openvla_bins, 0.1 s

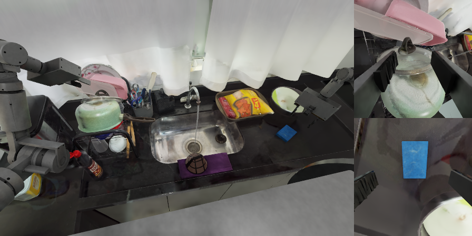R 698 10 950, -10 67 74, -61 -63 49, 96. L -414 -152 742, 31 12 94, 94 -15 -29, 47. Base. Head -11 52. Camera 892, 0 -62 -78

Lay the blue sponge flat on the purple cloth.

128 130 131 128 128 128 255 128 128 128 128 128 128 123 128 128 128 128 128
